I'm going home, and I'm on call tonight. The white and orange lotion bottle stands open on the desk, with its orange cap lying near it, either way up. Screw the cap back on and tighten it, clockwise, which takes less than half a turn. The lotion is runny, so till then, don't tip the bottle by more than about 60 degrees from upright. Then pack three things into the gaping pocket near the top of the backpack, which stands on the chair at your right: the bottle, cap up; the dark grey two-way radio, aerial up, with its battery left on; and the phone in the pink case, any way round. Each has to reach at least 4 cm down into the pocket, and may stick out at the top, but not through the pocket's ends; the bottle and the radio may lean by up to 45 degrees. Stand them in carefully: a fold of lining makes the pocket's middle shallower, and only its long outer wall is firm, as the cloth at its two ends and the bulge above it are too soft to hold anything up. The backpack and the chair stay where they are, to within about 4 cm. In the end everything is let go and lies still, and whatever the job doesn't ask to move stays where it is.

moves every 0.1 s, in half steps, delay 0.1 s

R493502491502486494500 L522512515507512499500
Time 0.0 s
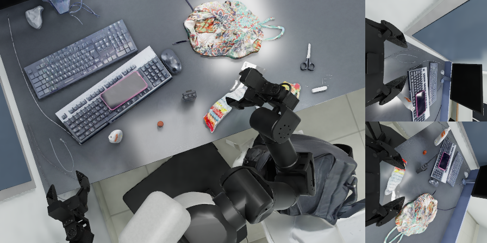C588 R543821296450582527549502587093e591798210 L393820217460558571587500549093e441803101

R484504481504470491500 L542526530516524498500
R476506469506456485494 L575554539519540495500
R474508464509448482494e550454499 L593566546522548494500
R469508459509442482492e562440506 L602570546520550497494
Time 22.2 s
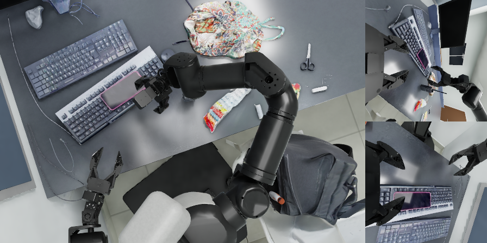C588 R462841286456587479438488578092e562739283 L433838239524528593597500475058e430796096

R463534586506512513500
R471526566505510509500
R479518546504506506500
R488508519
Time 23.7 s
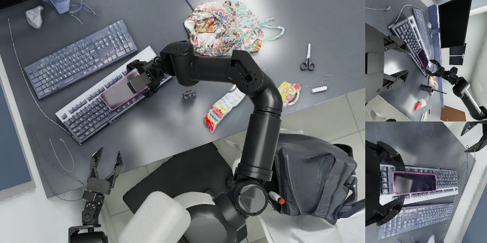C588 R451851302447584488446477581092e553747285 L433838239524528593597500475058e430796096

R494506498500500500472
R498502499500500500472
R500500500500500500477
R500502500500500500482
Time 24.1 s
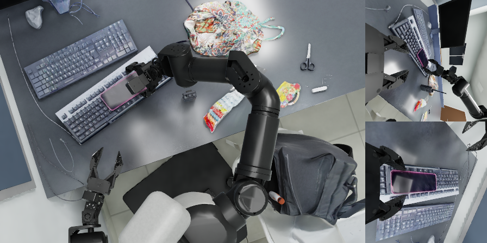C588 R450853301447584488446477581083e551748285 L433838239524528593597500475058e430796096

R500500500500500500482
R500500500500500500482
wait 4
R500500500500500500514
R500500500500500500505
hold
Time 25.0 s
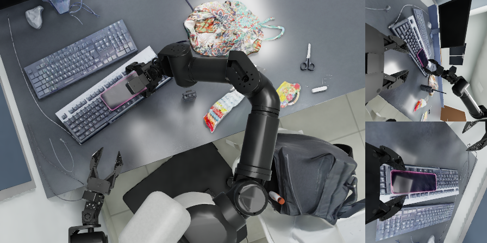C588 R450853301447584488446477581085e551748285 L433838239524528593597500475058e430796096

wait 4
R500504500
R500508500
R500506500500500500476
R502502501500500500476
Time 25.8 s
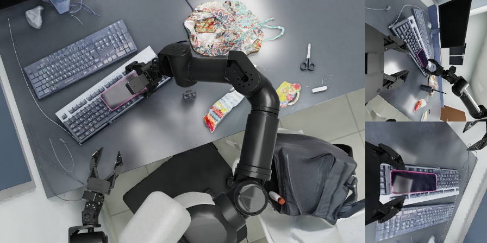C588 R450853301447584488446477581086e551748285 L433838239524528593597500475058e430796096

R502500501500500500481
R502500501500500500481
R500500500500500500481
R500500500
R502500501
R502500501
R500500500
R500482500
R500462500
R502438494500502500490
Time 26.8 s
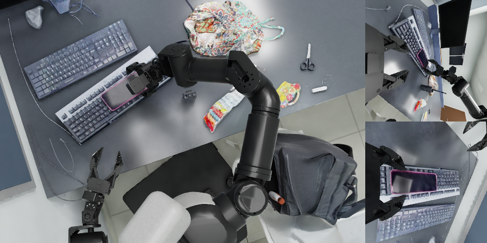C588 R451852301448584488446477581083e552747285 L433838239524528593597500475058e430796096

R505426487499504497490
R526436457498510488490
R547450433497516481490
R561460408495518476490
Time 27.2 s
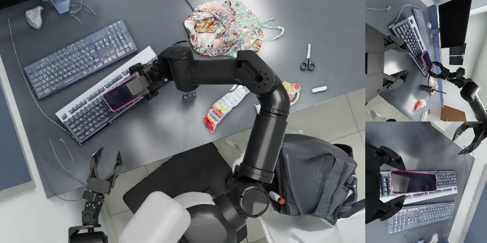C588 R457842296454588491450482585083e557740284 L433838239524528593597500475058e430796096

R564464405495520474490
R562464404495518474490
R565464408495518474490
R569466416496518473490
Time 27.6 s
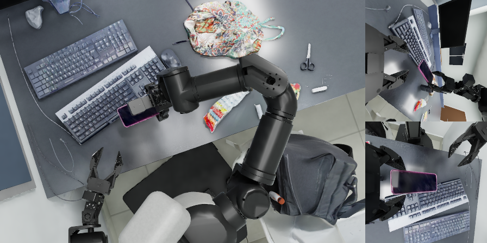C588 R473836277472596493463496593083e560733284 L433838239524528593597500475058e430796096

R569466420498516473490
R575464431499516471490
R586464438499514470490
R593464451501512466490
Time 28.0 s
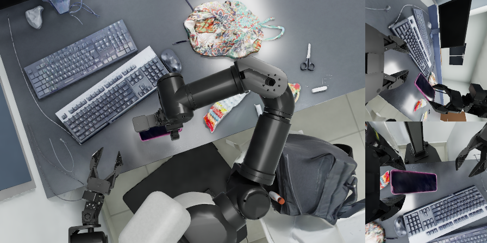C588 R490830261493600493476505597083e557729284 L433838239524528593597500475058e430796096

R602464455500512463490
R604464462502512464490
R607466464502512462490
R605470460502510462490e473430481
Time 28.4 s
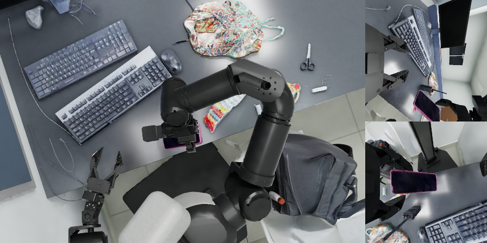C588 R511823251518598493488510599083e553719282 L433838239524528593597500475058e430796096

R603472458502508462490e468432478
R602476455503506465490
R599482452503506467490
R597486446503506467490
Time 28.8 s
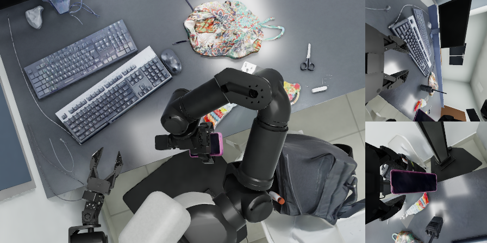C588 R531818241542590492497510599083e546708279 L433838239524528593597500475058e430796096

R593490445505504467490e435464480
R592492442504502469490e420470479
R594490443502502468490
R593490441501504466490
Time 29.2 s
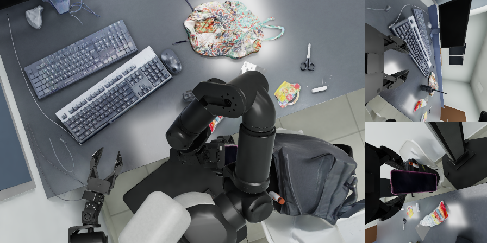C588 R549816230560580493502507600083e534704276 L433838239524528593597500475058e430796096

R594492439503504467490e414528493
R594490439502502468490e415544496
R596486439501502466490
R595488437499502465490
